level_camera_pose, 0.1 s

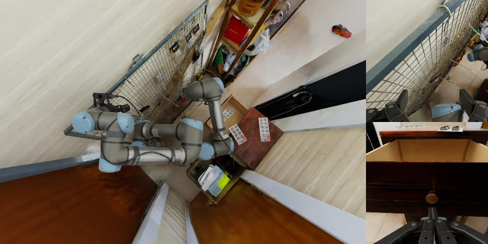R 324 1468 393, 67 47 -57, -65 0 -76, 0. L -357 767 204, 1 88 47, 100 0 -3, 88. Camera 1578, 0 99 14, 100 0 0
R581867348567547443435500424000 L411692301501588547600500497088

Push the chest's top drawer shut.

R585872344566542437431500428000
